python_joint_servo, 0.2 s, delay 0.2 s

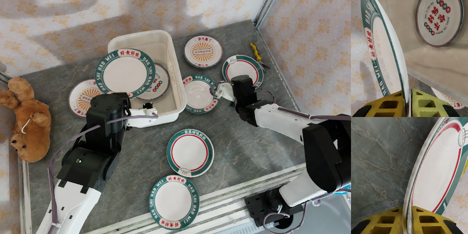R joints 4 108 52 6 28 -63, 432 -354 28, 59 -43 -69, 57 -38 73, 7. L joints -28 92 79 -23 -15 84, 425 94 252, 80 -19 -57, -54 18 -82, 5. Camera 177 13 753, 29 -9 -95, -29 -96 0
right.servo_j([0.062, 1.882, 0.901, 0.100, 0.488, -1.093])
right.gripper.move(0.007)
left.servo_j([-0.491, 1.605, 1.382, -0.402, -0.258, 1.464])
left.gripper.move(0.005)

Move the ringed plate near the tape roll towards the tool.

right.servo_j([0.110, 1.734, 0.791, 0.193, 0.576, -1.117])
right.gripper.move(0.000)
left.servo_j([-0.545, 1.819, 1.689, -0.544, -0.237, 1.433])
left.gripper.move(0.000)
